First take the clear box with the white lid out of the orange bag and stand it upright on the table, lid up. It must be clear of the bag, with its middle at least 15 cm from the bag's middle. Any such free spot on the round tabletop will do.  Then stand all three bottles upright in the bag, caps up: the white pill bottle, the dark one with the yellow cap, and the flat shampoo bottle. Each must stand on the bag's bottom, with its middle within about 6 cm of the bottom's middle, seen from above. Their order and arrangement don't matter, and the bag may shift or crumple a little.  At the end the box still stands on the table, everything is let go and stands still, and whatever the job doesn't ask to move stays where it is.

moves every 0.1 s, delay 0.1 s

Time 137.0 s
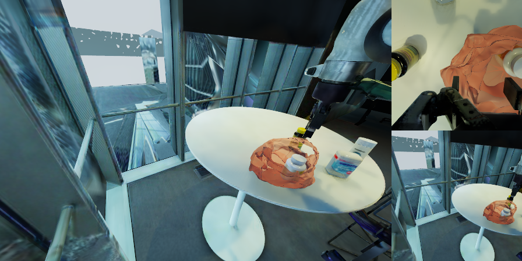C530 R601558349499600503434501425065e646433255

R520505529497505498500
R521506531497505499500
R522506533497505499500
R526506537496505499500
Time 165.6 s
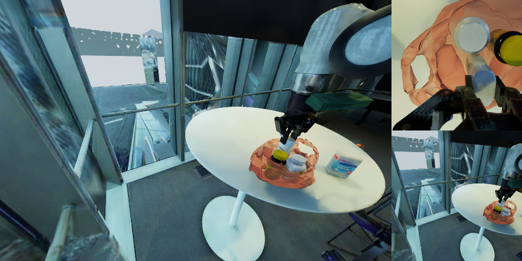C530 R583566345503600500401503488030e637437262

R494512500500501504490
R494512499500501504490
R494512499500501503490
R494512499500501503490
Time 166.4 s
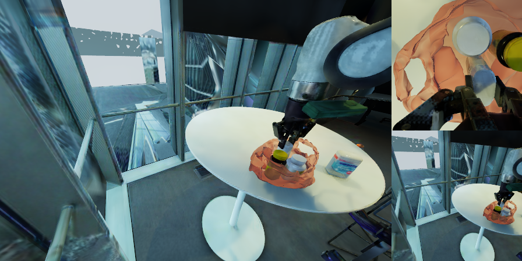C530 R582571345503600500401503489030e636438264

R494503500500501504490
R494503500500501504490
R496503499500501503490
R497503499
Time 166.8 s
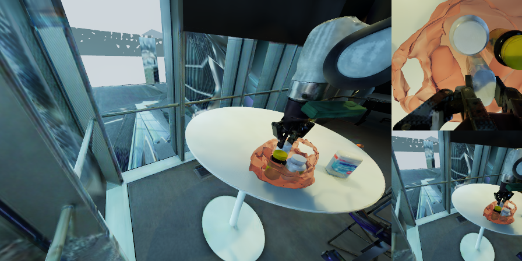C530 R581571345501600500401501490030e636438264

R499502499
R500501498
R501501499
R501501499
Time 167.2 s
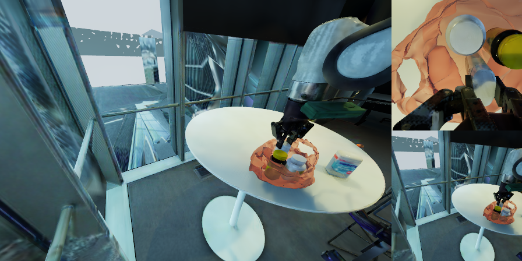C530 R581571345500600500400500491030e636438264

R501501499
R501501499
R501501499
R501501499
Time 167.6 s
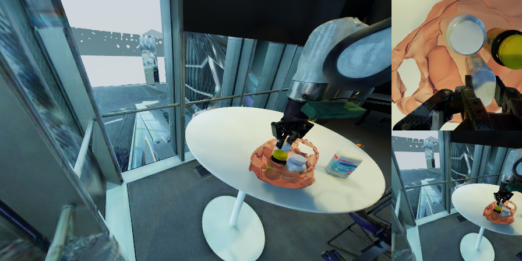C530 R581571345500600500401500490030e636438264

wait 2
R501501499500500500520
R501500499500500500520
R501500499500500500520
R500499500500500500514
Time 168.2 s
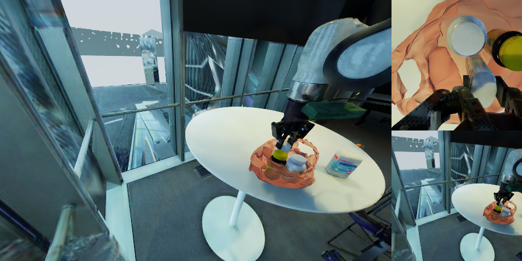C530 R581572344500600499401500490044e636438264

R499487502500500500505
R498476503
R498458503
R499444501
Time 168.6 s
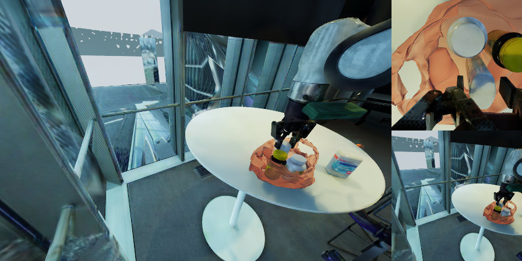C530 R581571344500600500401500490050e636437263

R501436499
R502435498
R503445497
R503456496
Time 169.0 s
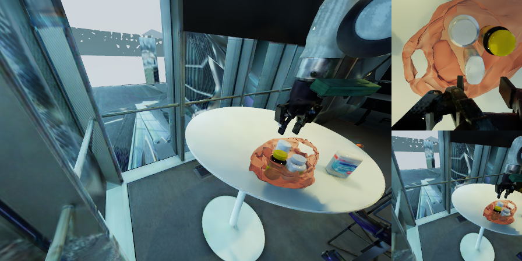C530 R580553345499600501401499490050e640434257

R502473496
R502484497
R502491498
R502493498
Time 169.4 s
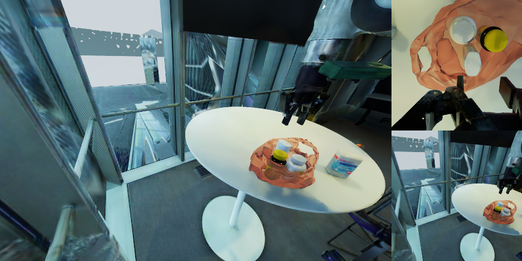C530 R581548345499600501401499490050e643433254

R502493498
R501493499
R501493500
R500494500
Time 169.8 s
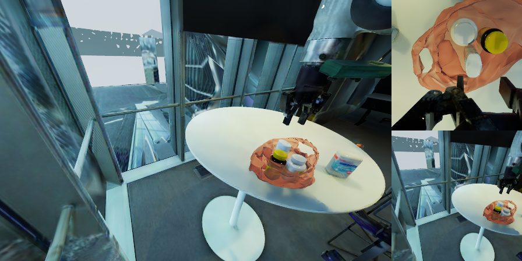C530 R581548344500600500401500490050e643433254

R500497500
hold
hold
hold
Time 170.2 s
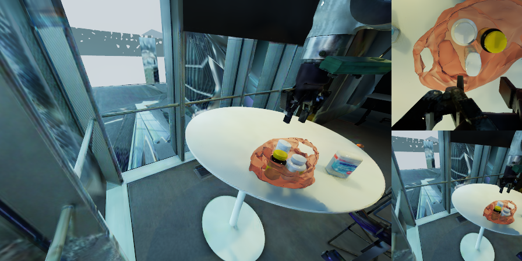C530 R581546345500600499401500490050e643433254

hold
hold
hold
hold
